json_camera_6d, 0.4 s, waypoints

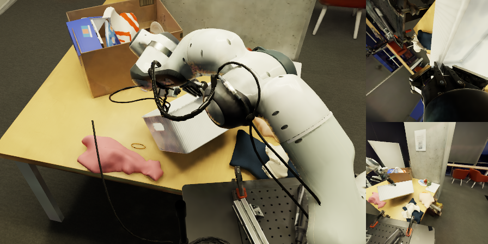R 94 -86 1251, 71 53 46, -51 -6 86, 15. Camera 1153, 0 -67 -74
{"arm": {"position": [0.094, -0.086, 1.251], "rotation": [-0.483, 0.846, -0.225, -0.506, -0.060, 0.860], "gripper": 0.015}}

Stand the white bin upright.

{"arm": {"position": [0.094, -0.085, 1.251], "rotation": [-0.484, 0.846, -0.224, -0.505, -0.061, 0.861], "gripper": 0.016}}
